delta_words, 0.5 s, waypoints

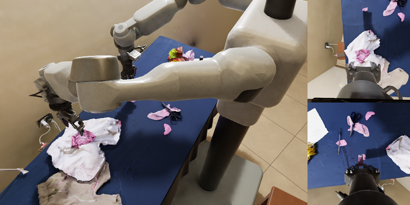R -124 863 869, 1 100 1, -62 1 -79, 22. L -330 813 556, 0 100 0, 83 0 -55, 82. Camera 935, 0 75 66, 100 0 0

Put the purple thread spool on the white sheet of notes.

R right 114 up 2 away 57 cw 15 close 22 L right 1 away 2 close 1
